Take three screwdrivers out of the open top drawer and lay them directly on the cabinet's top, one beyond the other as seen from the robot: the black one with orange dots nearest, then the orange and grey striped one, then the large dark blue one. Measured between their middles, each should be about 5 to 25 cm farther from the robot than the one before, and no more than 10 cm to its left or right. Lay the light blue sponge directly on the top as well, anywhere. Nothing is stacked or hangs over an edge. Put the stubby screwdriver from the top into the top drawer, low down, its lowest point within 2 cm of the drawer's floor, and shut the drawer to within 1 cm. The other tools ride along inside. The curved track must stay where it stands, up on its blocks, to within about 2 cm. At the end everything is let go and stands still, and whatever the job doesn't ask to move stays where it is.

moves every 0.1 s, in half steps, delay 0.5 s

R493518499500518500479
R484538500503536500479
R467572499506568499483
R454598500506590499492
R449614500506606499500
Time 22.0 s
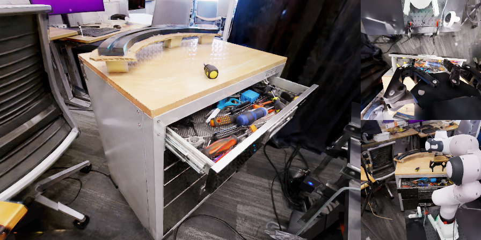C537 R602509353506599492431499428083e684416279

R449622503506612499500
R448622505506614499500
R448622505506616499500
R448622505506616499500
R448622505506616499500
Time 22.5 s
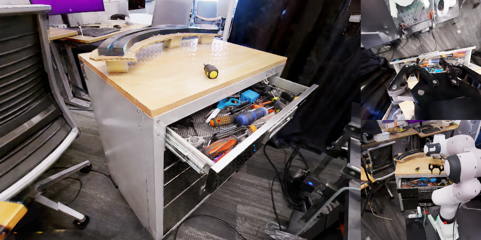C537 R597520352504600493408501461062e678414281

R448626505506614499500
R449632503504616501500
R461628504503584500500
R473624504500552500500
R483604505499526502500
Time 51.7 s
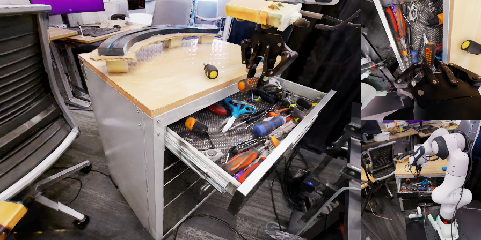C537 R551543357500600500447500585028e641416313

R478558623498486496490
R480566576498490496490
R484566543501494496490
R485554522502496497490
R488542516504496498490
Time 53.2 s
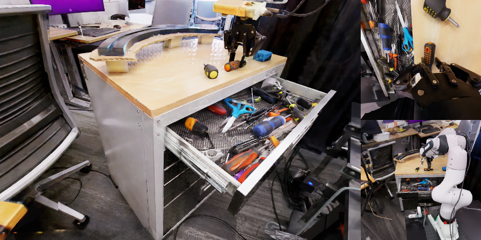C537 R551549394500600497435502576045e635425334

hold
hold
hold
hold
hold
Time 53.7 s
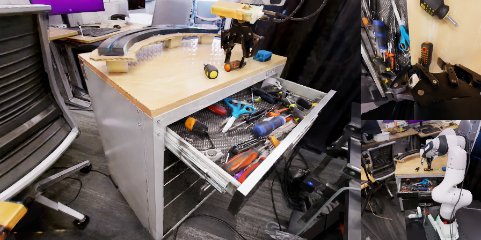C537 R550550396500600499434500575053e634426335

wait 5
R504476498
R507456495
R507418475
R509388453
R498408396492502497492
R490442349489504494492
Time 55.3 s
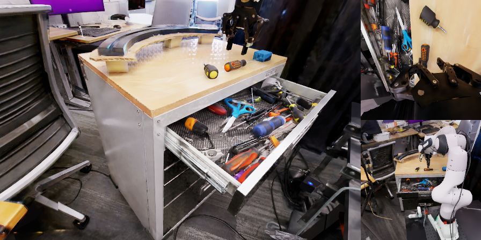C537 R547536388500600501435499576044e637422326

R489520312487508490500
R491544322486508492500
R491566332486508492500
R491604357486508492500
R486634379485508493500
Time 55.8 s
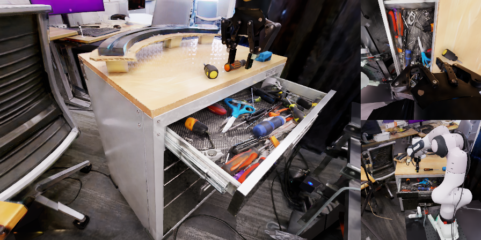C537 R539538351504600495436507577045e636419317

R488628416487506494500
R490612446488504496500
R490570474491504498500e455532521
R490536490e474518507
R488510496
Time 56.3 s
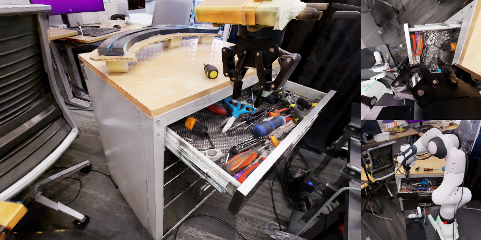C537 R536550320510599489440514579045e631420314

R487498494
R489496494
R492498494
R495500493
R497500495
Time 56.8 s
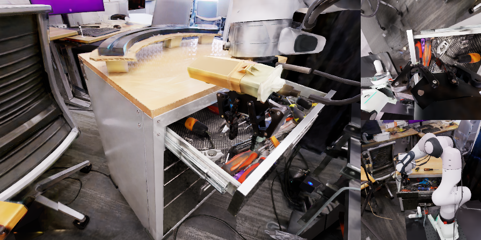C537 R536564314512598486441519579045e622426319

R498500496
hold
hold
hold
hold
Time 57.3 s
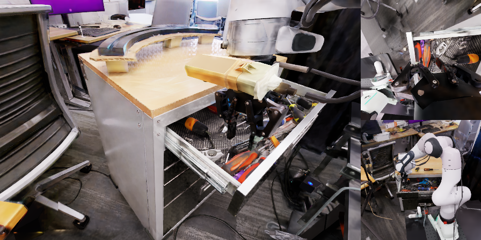C537 R535564314511598485442519579045e622426318

R500516500
R500530500500500500500
R500548500500502500500
R500562500
R501562498
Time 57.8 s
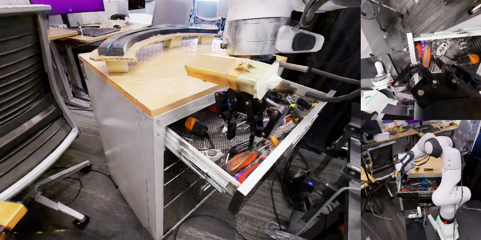C537 R535564313511598484442519579045e621426319

R503556500
R503548500
R503542500506502499500
R503538500506502499500
R504536498506502499500
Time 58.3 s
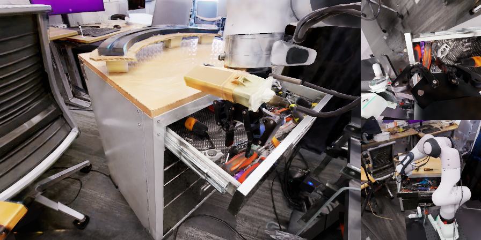C537 R535571313511598482443521579045e618429320

R503524500506502499500
R503518500506502499500
R504518501506502499460
R504518501506502499460
R506518499504502498460
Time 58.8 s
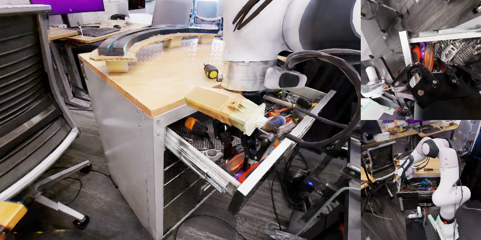C537 R536579312511598482443521579045e614433322

R506518502504502498467
R506518502504502498467
R506518502504502498467
R506518502
R506518502
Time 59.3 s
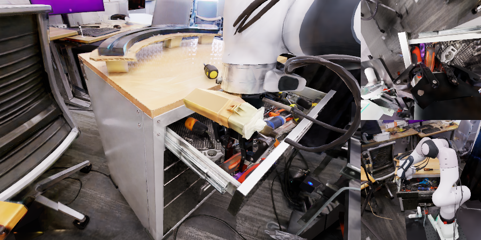C537 R535579312510598483443520579034e614433322

R509504505
R511488506
R512464507
R514440508
R514396508
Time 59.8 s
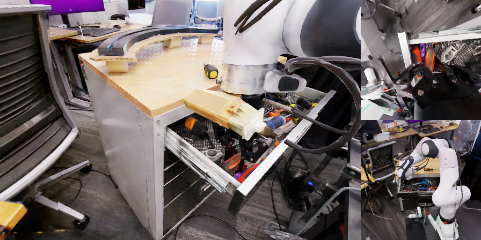C537 R535579312510598483443520580033e615432321

R519360505
R523360503
R527374501
R528416500
R531452499
R532476498
R531486499
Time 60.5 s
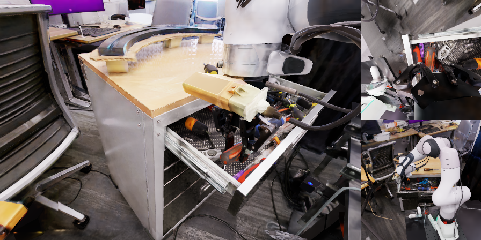C537 R534564313509598484444519581033e620428319

R528486500
R524482499
R521482499
R516484500
R510490500
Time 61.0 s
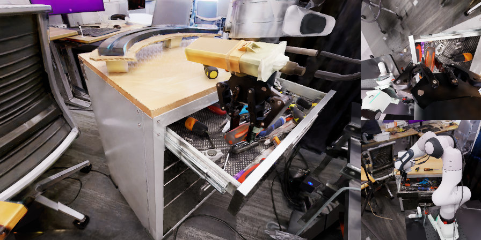C537 R534558313509598485444518581033e625423315

R504496498
hold
hold
R497504500
R496502502
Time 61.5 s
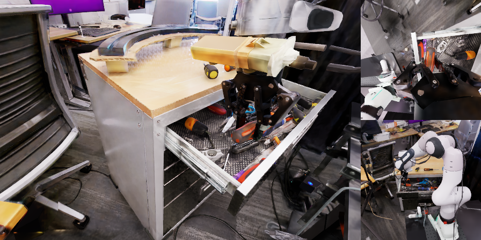C537 R537556313511598484444519580033e627422315

R496502502
R496502502
R496502499
R496502499
R496502499
R495490516
R495478532
R496446573500496500490
R495416609
R496394637500494500490
R496386650
R495402657500494500490
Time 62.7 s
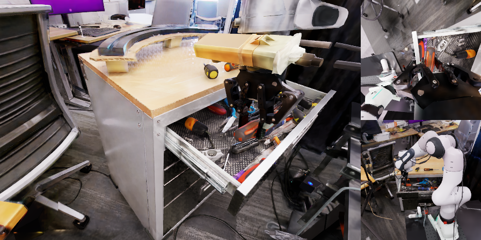C537 R538555314511598484444519580033e628421315

R494420662500494500490
R492454670500494500490
R489480678501492498490
R486502685501492496490
R482514690501492496490
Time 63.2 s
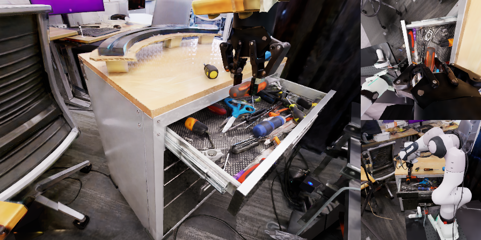C537 R538539339511598485441519579033e632420318

R479516693501492496490
R478516695501492496490
R478518692501494496490
R477522689501494496490
R478550646501494496490
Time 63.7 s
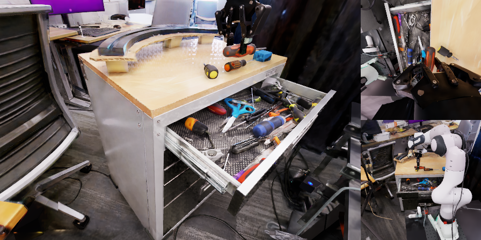C537 R538532371510598485439518577033e631425327

R478576605502496497490e444598558
R481586559504498495490e454574535
R484580530504498495490
R482560516505498497490
R484544513508498499490
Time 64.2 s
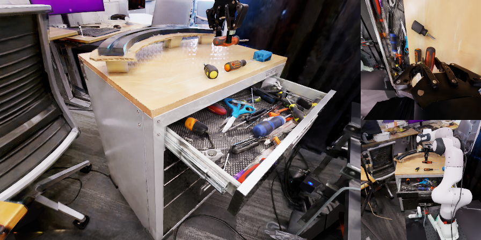C537 R538534403510598484436519575033e624437342

R486526517508498499490
R491514518508498499490
R491510518510498497523
R491508518510498497523
R491508518510498497523
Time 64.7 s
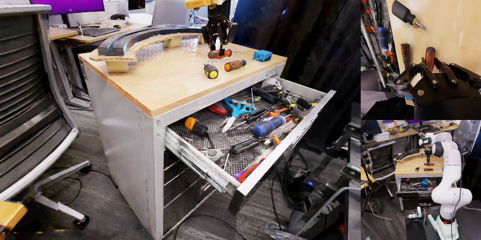C537 R537548408512597481436522574033e620447348

R491510518510498497516
R492510517508498499507
R494510511506500499500
R497508508
R499504504
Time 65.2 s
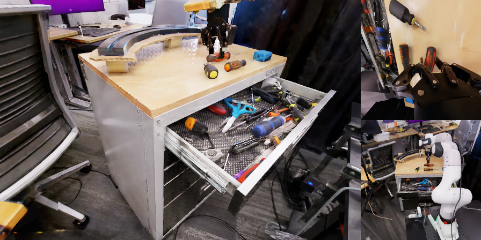C537 R537548408512598482436521574053e619448349

hold
hold
hold
hold
hold
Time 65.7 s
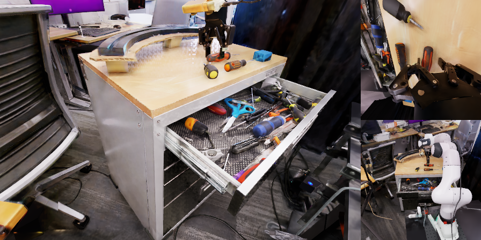C537 R536549410513598485435519573057e618448348

hold
R501482498
R500464500
R505428491
R512396479
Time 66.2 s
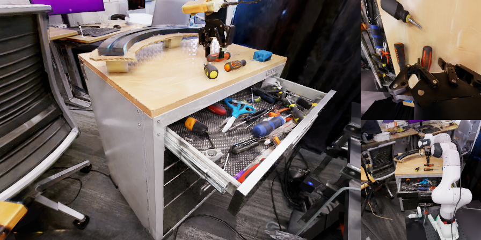C537 R536549410513598485436519574057e618449348

R538410430498502499500
R561434388497504498500
R586472346497506498500
R604498324496508499500
R616510316497510500500
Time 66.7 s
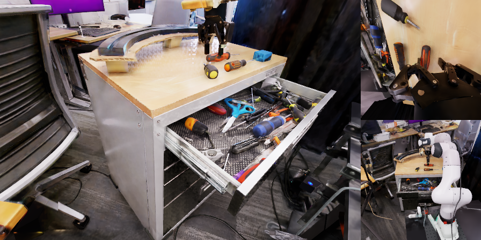C537 R535544412511598487436517575057e619446346

R625514313499510502500
R627518318500510503500
R628524320500512503500
R622550334502512504500
R616574347503512502500
